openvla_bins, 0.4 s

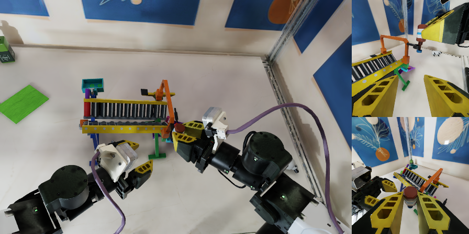R 8 34 518, -83 -44 33, 55 -58 61, 21. L -78 90 542, 70 -43 58, 67 66 -32, 46. Camera 699, 12 -53 -84

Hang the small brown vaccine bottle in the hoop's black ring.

128 127 129 128 128 128 27 128 128 128 128 128 128 127
